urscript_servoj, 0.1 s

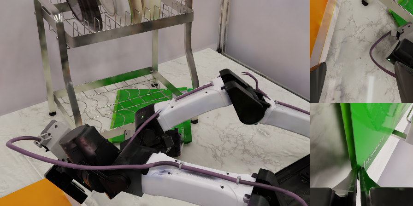R joints 58 157 133 -88 56 22, 324 -19 24, 59 -60 -54, 44 -33 84, 3. L joints 33 28 27 -32 35 -15, 217 319 170, 89 -11 -44, 15 -84 53, 84. Camera -481 626 826, 69 -48 -54, -57 -82 0
servoj([1.0180, 2.7458, 2.3139, -1.5356, 0.9746, 0.3880]) # right
rq_move(246) # right
servoj([0.5722, 0.4815, 0.4683, -0.5527, 0.6096, -0.2675]) # left
rq_move(0) # left

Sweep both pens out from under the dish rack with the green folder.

servoj([1.0318, 2.7327, 2.2928, -1.5089, 0.9792, 0.3682]) # right
rq_move(255) # right
